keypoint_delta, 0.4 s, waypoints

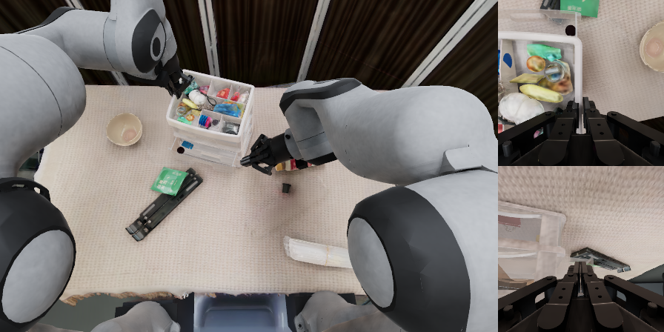R -2 739 305, -79 62 -6, 7 -1 -100, 1. L -202 619 463, 1 100 0, -96 0 27, 5. Camera 842, 0 93 37, 100 -1 0

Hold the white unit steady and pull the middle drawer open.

R487496502500500492500500501 L502509499503499496494499499
